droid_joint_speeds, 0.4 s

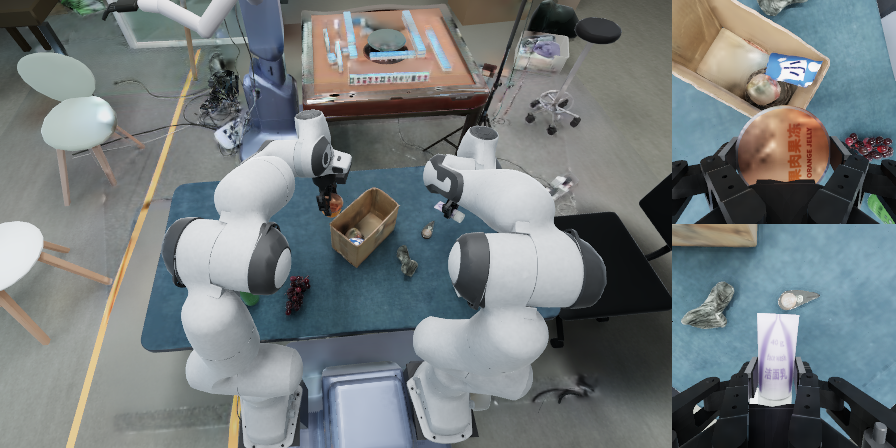R joints -29 -6 17 -135 2 129 -103, 479 -347 229, -1 0 -100, 71 -71 0, 31. L joints -6 7 -12 -115 -10 116 47, 513 43 250, -16 -14 -98, -96 27 11, 77. Camera -181 38 1169, 56 -1 -83, -5 -100 -2

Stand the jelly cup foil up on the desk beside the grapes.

[0.00, 0.00, 0.00, 0.00, 0.00, 0.00, 0.00, 1.00, 0.19, -0.30, 0.23, -0.41, 0.02, 0.05, 0.43, 0.29]
